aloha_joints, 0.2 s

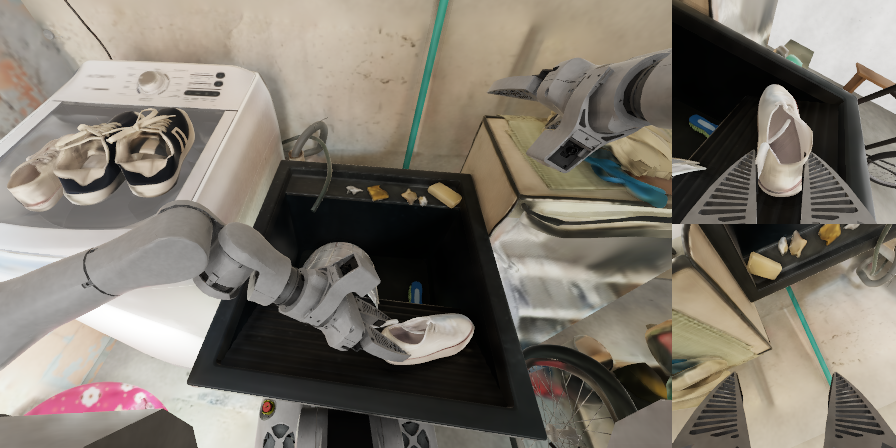R joints -78 -71 43 -148 -49 13 72, 528 -328 297, 86 -10 -49, 31 88 37, 119. L joints 32 58 45 -147 -69 62 -7, 202 -86 17, -11 -72 -69, -92 -19 34, 58. Base. Head 0 51. Camera 47 23 546, 64 -1 -77, -2 -100 -1
[0.565, 1.013, 0.787, -2.569, -1.203, 1.082, -0.116, 0.49, -1.353, -1.231, 0.747, -2.584, -0.852, 0.222, 1.261, 0.99, 0.000, 0.000, 0.000, 0.000, 0.883]

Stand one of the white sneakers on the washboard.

[0.583, 1.035, 0.796, -2.580, -1.170, 1.053, -0.131, 0.16, -1.353, -1.231, 0.747, -2.584, -0.852, 0.222, 1.261, 0.99, 0.000, 0.000, -0.001, 0.000, 0.882]
